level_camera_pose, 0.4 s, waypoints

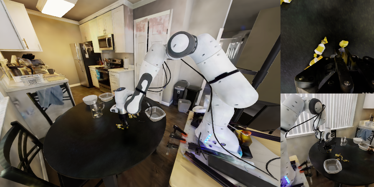R -127 556 542, 0 100 0, 57 0 -82, 13. Camera 573, 0 41 91, 100 -1 0
R468639385500600500557500418013

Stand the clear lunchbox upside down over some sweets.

R471625387498600499553500415030
